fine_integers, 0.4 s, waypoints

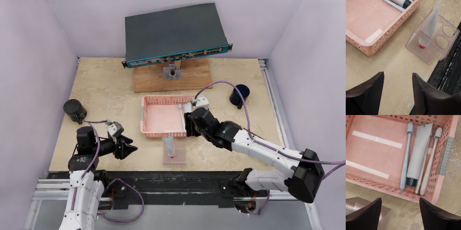R 240 -80 153, 70 29 -66, 31 -95 -9, 53. L 160 176 133, 47 -82 -34, -79 -56 25, 42. Camera -160 17 970, 48 -1 -88, 0 -100 1
23951,-8022,15345,-26595,-3688,-11799,5262,15977,17649,13286,19540,-8027,11742,4191

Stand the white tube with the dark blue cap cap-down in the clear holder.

29168,-8761,14616,-29271,-1983,-8512,5248,15970,17645,13268,19542,-8018,11725,4190
